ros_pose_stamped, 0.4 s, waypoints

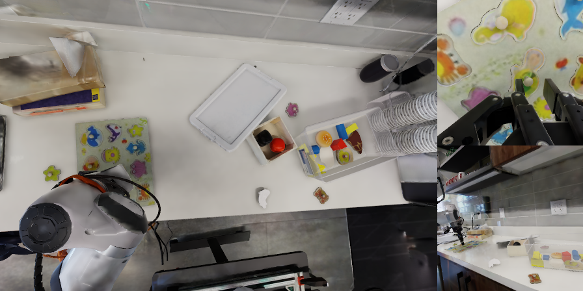R 468 415 43, 20 6 -98, 33 93 13, 27. Camera 454 200 700, 16 -17 -97, -4 -99 17
pose: {position: {x: 0.4680, y: 0.4150, z: 0.0425}, orientation: {x: 0.174, y: 0.979, z: 0.049, w: 0.096}}
gripper: {position: 0.0269}

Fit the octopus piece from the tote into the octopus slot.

pose: {position: {x: 0.4742, y: 0.2582, z: 0.0900}, orientation: {x: 0.385, y: 0.918, z: 0.012, w: 0.092}}
gripper: {position: 0.0264}
